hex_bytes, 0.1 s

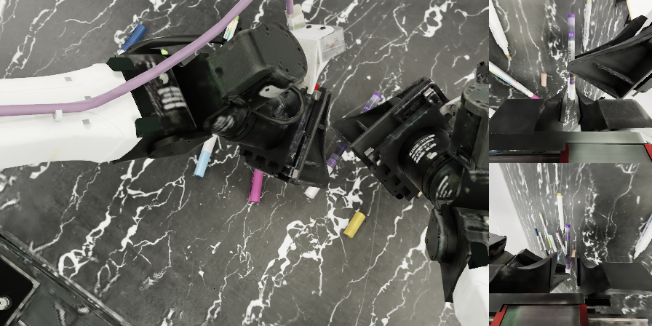R 115 683 168, -28 71 65, 61 65 -45, 38. L 69 684 127, 70 71 -4, 64 -65 -41, 13. Camera 760, -2 98 19, 100 2 0

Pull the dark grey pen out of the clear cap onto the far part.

80080080080080080093C800800800800800800FFF
